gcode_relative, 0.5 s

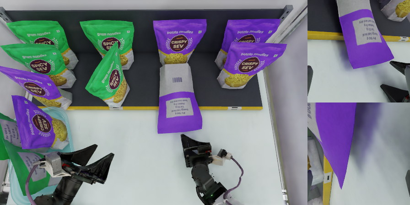R 296 -138 49, 90 9 -42, -40 -20 -90, 86. L 237 156 247, 90 -43 -2, -34 -75 57, 86. Camera 181 -22 902, 32 2 -95, 2 -100 -1

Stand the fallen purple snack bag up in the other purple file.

T1 G91 G1 X1.2 Y9.2 Z-13.6 A1.0 B0.9 C-1.0 S85.8
